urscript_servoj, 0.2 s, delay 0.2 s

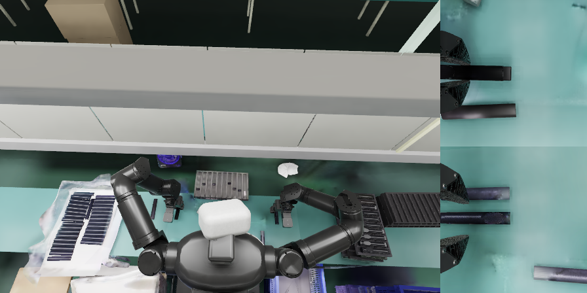R joints 75 -114 -40 -109 44 -32 42, 313 -335 56, 2 -2 -100, 0 100 -2, 44. L joints 63 150 11 -114 -26 -6 -21, 320 261 42, 0 1 -100, 9 100 1, 20. Camera -83 7 1436, 52 1 -85, 3 -100 1
servoj([1.3122, -1.9932, -0.7011, -1.9003, 0.7694, -0.5632, 0.7269]) # right
rq_move(134) # right
servoj([1.0924, 2.6167, 0.1896, -1.9960, -0.4522, -0.0993, -0.3723]) # left
rq_move(199) # left

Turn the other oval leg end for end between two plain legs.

servoj([1.5105, -1.8868, -0.6572, -2.2841, 0.9149, -0.2351, 0.9277]) # right
rq_move(130) # right
rq_move(231) # left
